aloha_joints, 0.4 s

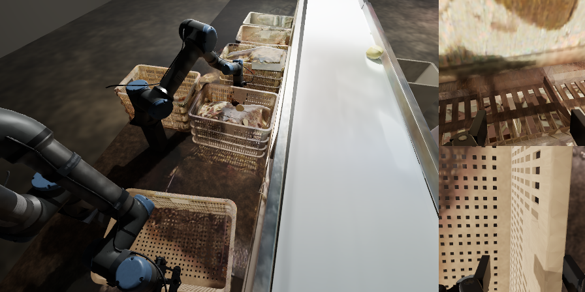R joints -95 -112 -126 -32 90 -17, 450 -448 242, 0 0 -100, 20 -98 0, 62. L joints -23 -149 -80 -61 69 -18, 455 762 98, 20 -44 -88, 98 1 22, 70. Camera 670 -434 1122, -18 59 -79, 95 30 0
[-0.400, -2.608, -1.399, -1.060, 1.210, -0.310, 0.80, -1.657, -1.950, -2.203, -0.558, 1.574, -0.300, 0.71]

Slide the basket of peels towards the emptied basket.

[-0.400, -2.608, -1.399, -1.060, 1.210, -0.310, 0.80, -1.656, -1.755, -2.138, -0.817, 1.575, -0.300, 0.70]
